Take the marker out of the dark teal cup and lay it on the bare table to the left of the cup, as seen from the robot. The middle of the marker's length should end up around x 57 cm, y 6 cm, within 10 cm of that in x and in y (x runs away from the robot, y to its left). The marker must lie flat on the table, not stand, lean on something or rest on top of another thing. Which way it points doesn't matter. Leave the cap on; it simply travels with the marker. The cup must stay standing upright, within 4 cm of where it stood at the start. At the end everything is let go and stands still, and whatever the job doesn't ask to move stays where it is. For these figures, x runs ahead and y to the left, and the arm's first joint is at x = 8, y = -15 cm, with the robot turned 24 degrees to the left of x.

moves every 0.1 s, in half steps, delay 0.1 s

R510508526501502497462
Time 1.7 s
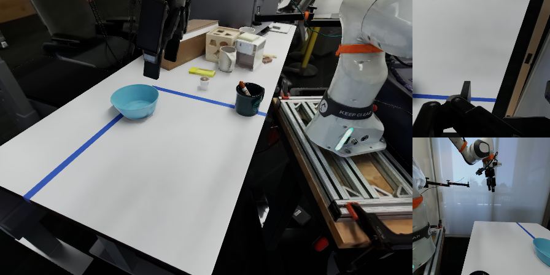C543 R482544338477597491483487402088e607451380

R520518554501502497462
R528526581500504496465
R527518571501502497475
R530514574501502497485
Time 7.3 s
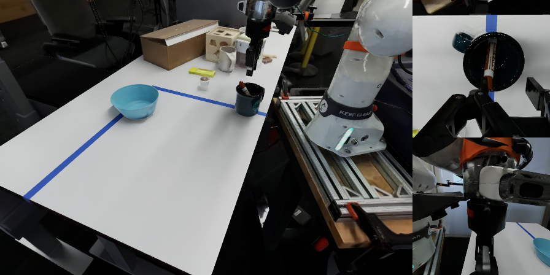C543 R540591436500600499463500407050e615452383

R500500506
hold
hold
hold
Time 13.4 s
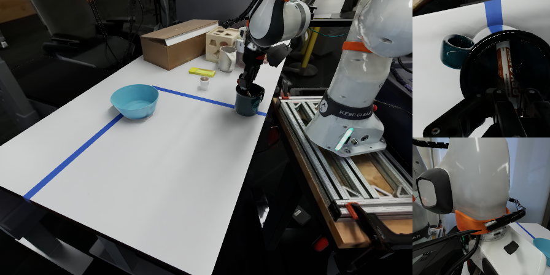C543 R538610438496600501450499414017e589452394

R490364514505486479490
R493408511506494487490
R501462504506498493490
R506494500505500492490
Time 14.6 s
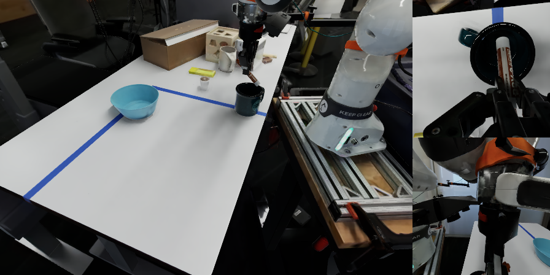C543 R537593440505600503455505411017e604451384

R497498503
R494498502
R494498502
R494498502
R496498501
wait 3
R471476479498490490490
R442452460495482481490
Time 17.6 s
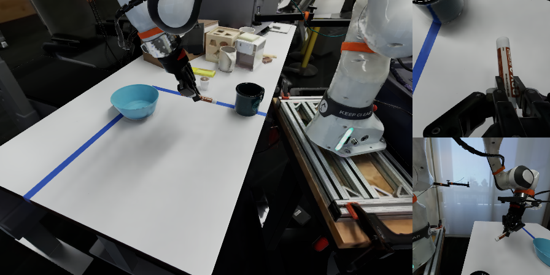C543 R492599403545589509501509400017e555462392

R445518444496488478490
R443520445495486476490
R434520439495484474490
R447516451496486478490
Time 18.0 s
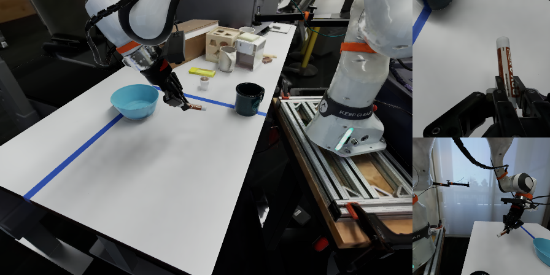C543 R484601394552585510508507401017e544470391

R446524454496484478490
R444532455495482476490
R438536449496480474490
R450530459496484478490
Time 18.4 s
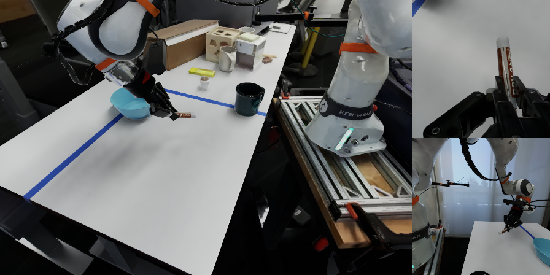C543 R476605387558580513516505401017e534480389

R454546462497484480490
R458558467497484480490
R458564469496482478490
R466552472497486480490
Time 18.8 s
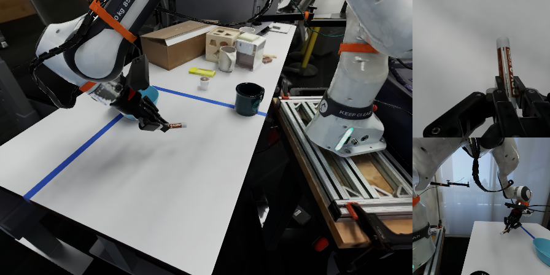C543 R470613382563576517522503403017e525493386

R472552476497490486490
R477544483496492491490
R482536487497494493490
R488528490498494494490
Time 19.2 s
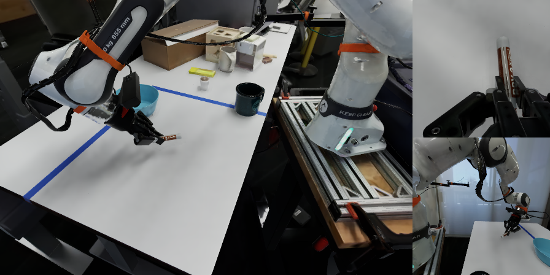C543 R467622379565574517525501403017e520504384

R490522491500496494490
R493516492500494494490
R495512493500494494490
R495510493500494494490
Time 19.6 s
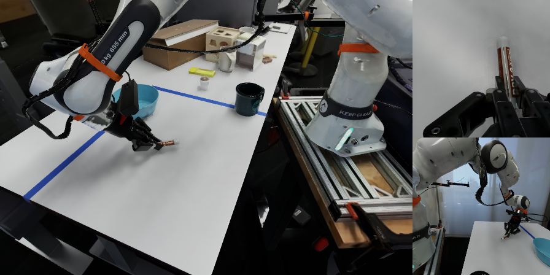C543 R465627379565574517525500403017e518509383

R497510493500496494490
R498510494500496496490
R499506496500496496490
R500500496500494496490
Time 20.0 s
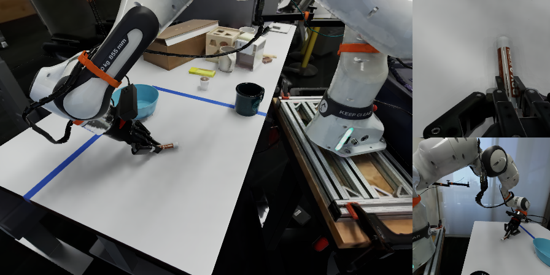C543 R465629378566573517525500403017e518512383

R500500496500494496490
R500500496500494496490
R501500497500496496490
R501500497500496496490
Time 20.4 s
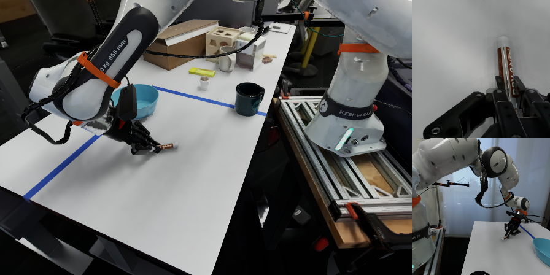C543 R465629378566573518525500403017e518513383

hold
hold
hold
R503500497
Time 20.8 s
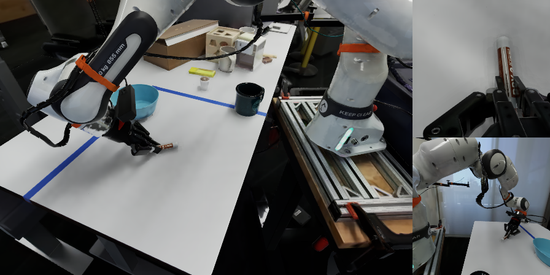C543 R464629378567572520527501404017e517514382

R503500497
R503500497
R503500497
R503500497
R503500497498502501539
R503498497498502501539
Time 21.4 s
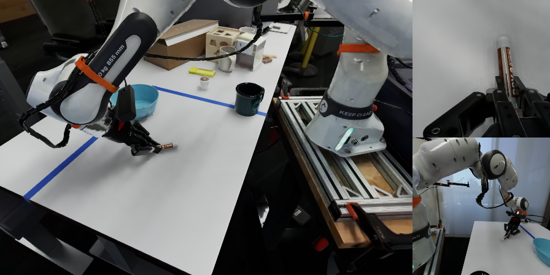C543 R464629378567572520528501404017e517514381

R501496497498502501538
R499492498498500501529
R488464496498500501519
R476436494498500501510
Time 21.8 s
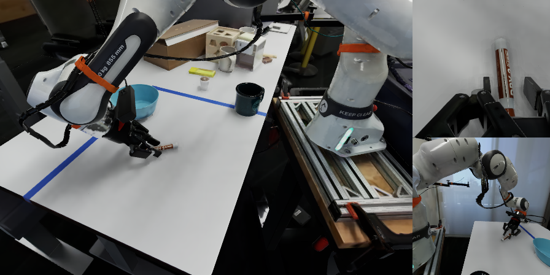C543 R465629377567572519527500404055e517514381

R460392490
R449358485
R458382486
R472422489
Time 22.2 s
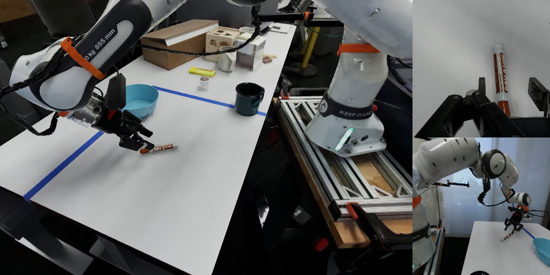C543 R459614376567572518527499404056e518513380

R490462495
R500486500
R503492503
R501492502
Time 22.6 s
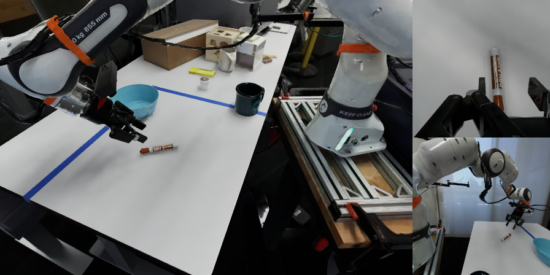C543 R457611375567572518527500404056e518512379

R501492502
R499494503
R499494503
R498496501
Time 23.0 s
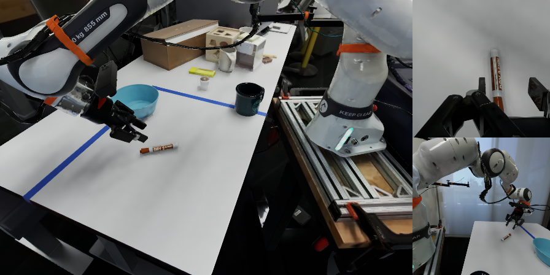C543 R458610375567572518527499404056e518512379

R499496503
hold
hold
hold
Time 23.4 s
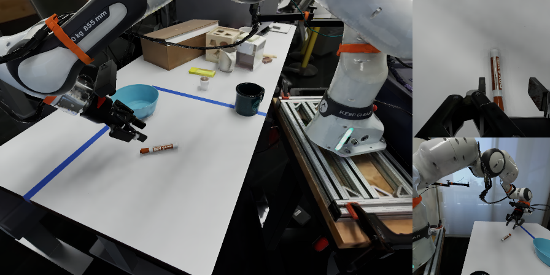C543 R457610375567572518527499404056e518512379

hold
hold
hold
hold
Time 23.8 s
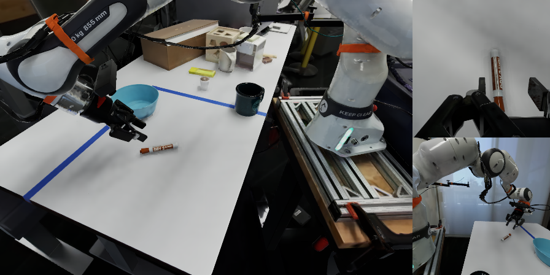C543 R457610376567572518527499404056e518512379

hold
hold
hold
hold
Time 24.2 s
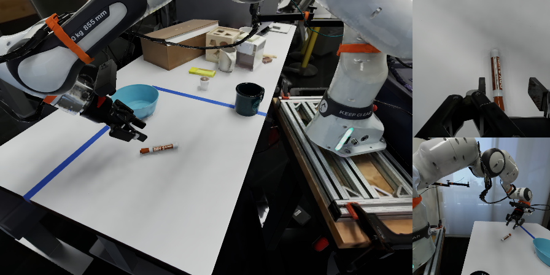C543 R457610375567572518527499404056e518512379

done
